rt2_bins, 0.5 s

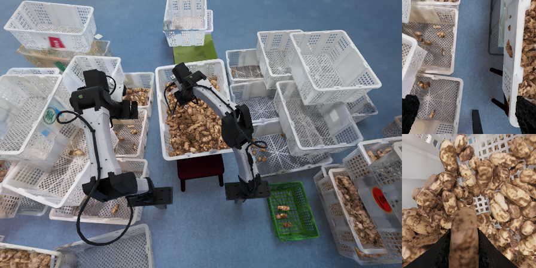R 428 49 479, 39 25 -89, 51 -86 -1, 23. L 271 274 607, 44 0 -90, -1 -100 -1, 94. Camera -170 -18 1214, 47 -1 -88, -6 -100 -2

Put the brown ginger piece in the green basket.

0 128 128 128 128 128 128 255 128 128 128 128 128 128 0
